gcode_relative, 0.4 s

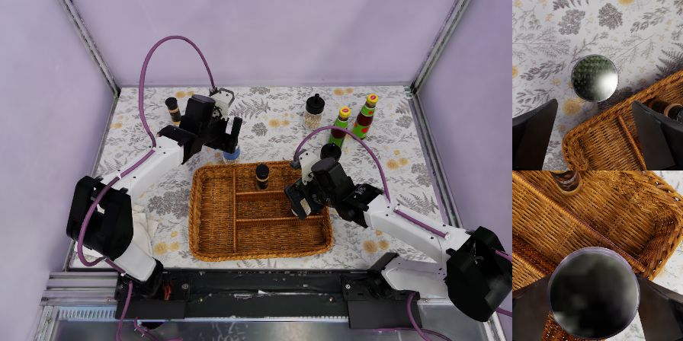R 230 -115 102, 54 44 -72, 63 -77 0, 85. L 397 121 169, 69 -32 -65, -42 -91 0, 84. Camera -183 2 953, 51 2 -86, 0 -100 -2

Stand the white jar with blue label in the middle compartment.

T1 G91 G1 X-12.5 Y-11.8 Z31.2 A-0.3 B-0.1 C0.1 S85.2
T2 G91 G1 X16.2 Y-7.7 Z-51.1 A0.2 B0.1 C0.0 S85.2
